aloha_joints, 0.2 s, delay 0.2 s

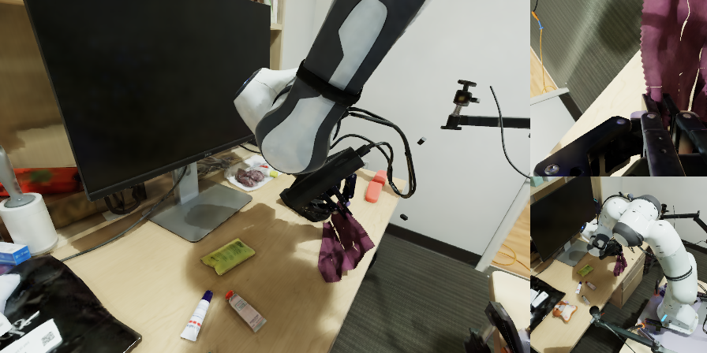R joints 20 31 -32 -121 -18 122 51, 434 -205 97, -48 -43 -76, 57 51 -64, 9. Camera 321 296 421, 49 -74 -46, -82 -57 5
[0.348, 0.538, -0.559, -2.104, -0.318, 2.121, 0.884, 0.10]

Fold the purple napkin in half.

[0.349, 0.807, -0.465, -1.802, -0.241, 1.961, 0.935, 0.00]
